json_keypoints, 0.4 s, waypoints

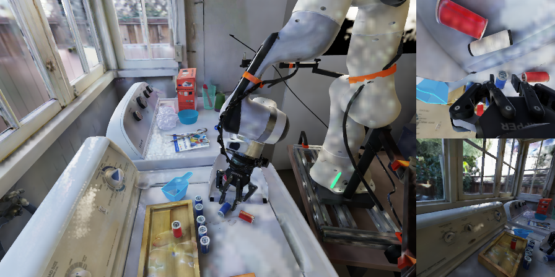R 387 237 28, 25 50 -83, -89 45 0, 42. Camera 385 679 558, 12 -83 -54, -99 -15 0
{"arm": {"points": [356.8, 176.9, 127.7, 415.1, 223.1, 28.4, 359.5, 251.0, 28.3]}}

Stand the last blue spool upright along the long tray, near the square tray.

{"arm": {"points": [359.0, 176.0, 127.6, 398.2, 231.5, 28.3, 380.3, 240.5, 28.2]}}
